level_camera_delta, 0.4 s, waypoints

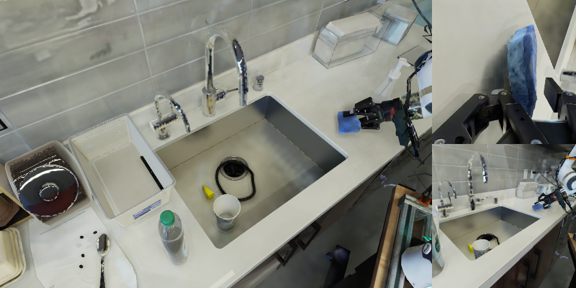R 485 730 703, -78 57 26, -55 -82 16, 42. Camera 931, 0 78 62, 100 0 0

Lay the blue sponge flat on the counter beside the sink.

R501498498500500500501
